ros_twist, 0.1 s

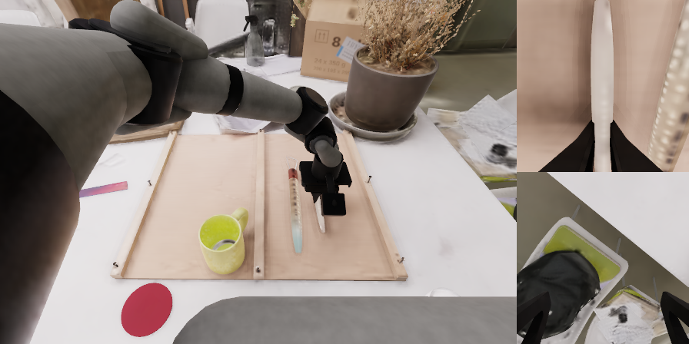R 378 -519 309, 0 0 -100, 77 64 0, 89. L 441 -73 23, -1 1 -100, 1 100 1, 12. Base. Camera 65 60 503, 69 1 -72, 1 -100 -1

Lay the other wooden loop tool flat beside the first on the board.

right_twist: {linear: {x: 0.000, y: 0.000, z: 0.000}, angular: {x: 0.00, y: 0.00, z: 0.00}}
right_gripper: {position: 0.089}
left_twist: {linear: {x: 0.006, y: -0.003, z: -0.023}, angular: {x: 0.00, y: -0.01, z: -0.04}}
left_gripper: {position: 0.000}
cmd_vel: {linear: {x: 0.000, y: 0.000}, angular: {z: 0.00}}
